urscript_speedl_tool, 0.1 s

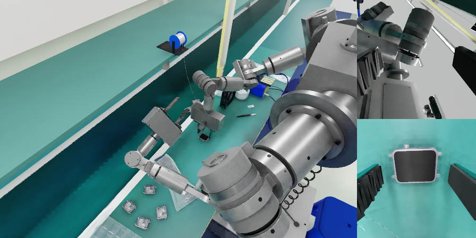R 140 870 759, 0 100 0, -79 0 61, 65. L 14 628 709, 63 -37 68, -59 -80 10, 66. Camera 904, 0 71 71, 100 0 0

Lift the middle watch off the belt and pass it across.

speedl(in_tool([0.009, 0.000, -0.059, 0.00, 0.00, 0.00]), a=5) # right
rq_move(84) # right
speedl(in_tool([0.000, 0.000, 0.000, 0.00, 0.00, 0.00]), a=5) # left
rq_move(81) # left
